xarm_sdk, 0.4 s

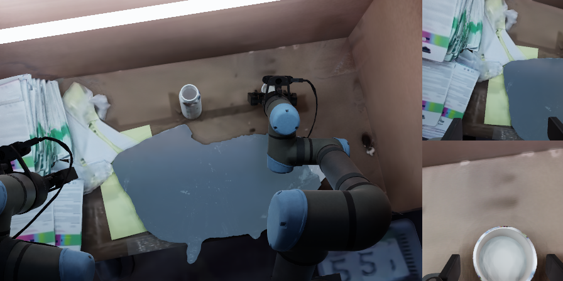R 670 -289 23, 55 -10 -83, -18 -98 0, 88. L 419 306 410, 24 -8 -97, 21 -97 14, 87. Camera 224 -18 1405, 23 -4 -97, -17 -99 0
right.set_servo_cartesian([669.9, -288.9, 23.2, -179.8, -34.0, -10.3])
right.set_gripper_position(850)
left.set_servo_cartesian([419.0, 306.3, 409.6, 172.1, -12.3, 14.0])
left.set_gripper_position(847)

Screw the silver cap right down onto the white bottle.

right.set_servo_cartesian([673.7, -290.2, 19.7, -179.8, -34.0, -10.3])
right.set_gripper_position(462)
